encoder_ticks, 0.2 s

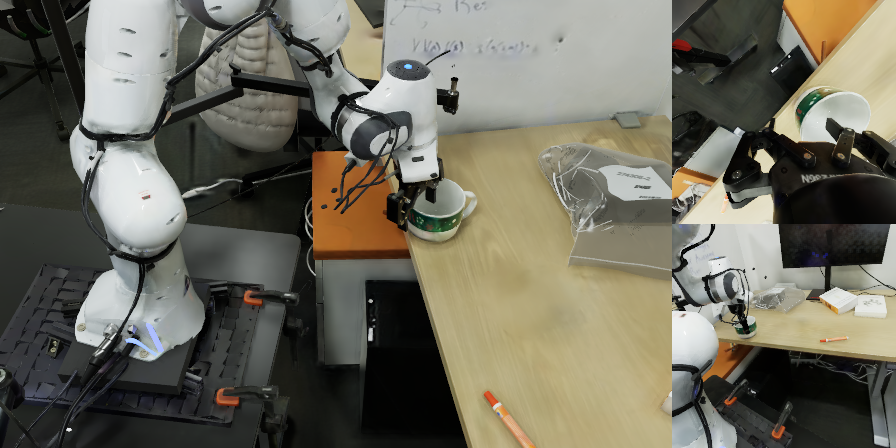R joints 39 15 -7 -141 -2 164 68, 272 -434 73, 5 -12 -99, 82 -56 11, 88. Camera -683 -379 1001, 70 8 -71, 11 -99 0
2494,2214,1970,439,2021,3915,2826,88

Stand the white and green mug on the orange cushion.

2490,2215,1973,441,2020,3907,2826,88
